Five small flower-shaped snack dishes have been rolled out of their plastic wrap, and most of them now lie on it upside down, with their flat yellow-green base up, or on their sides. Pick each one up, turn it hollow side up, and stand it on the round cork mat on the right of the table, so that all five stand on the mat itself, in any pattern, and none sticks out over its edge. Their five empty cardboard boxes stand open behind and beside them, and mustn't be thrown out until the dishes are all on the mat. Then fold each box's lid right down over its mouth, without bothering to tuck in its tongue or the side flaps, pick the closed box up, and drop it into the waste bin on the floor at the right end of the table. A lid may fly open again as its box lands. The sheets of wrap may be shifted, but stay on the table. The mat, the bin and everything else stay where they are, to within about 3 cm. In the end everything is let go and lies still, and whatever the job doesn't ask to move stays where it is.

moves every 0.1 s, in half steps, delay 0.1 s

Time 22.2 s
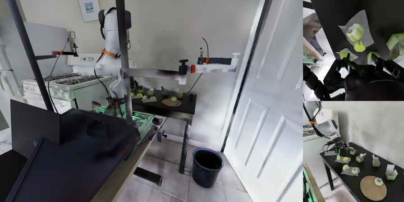C522 R466592544555583486524501597079e442448476

R524584504504494501500
R519576507506496502500
R509550510508498503500
R502528513508498501500
R499514515510498501500
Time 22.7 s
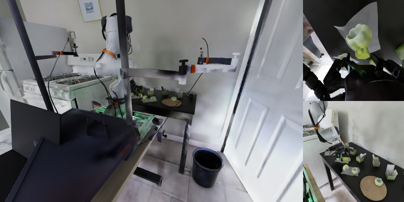C522 R470605542555582484522504598079e442454485

R497506514509498503500
R496506511509498503460
R497506509508498503460
R499506504506500502460
R500506500504500501460
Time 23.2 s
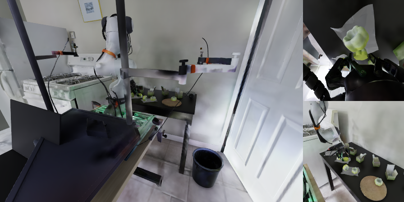C522 R470606544556582487521502598067e442454486

R501506496501500503460
R500504494501500503460
R500504494499500502460
R498504493499500502460
R498504493
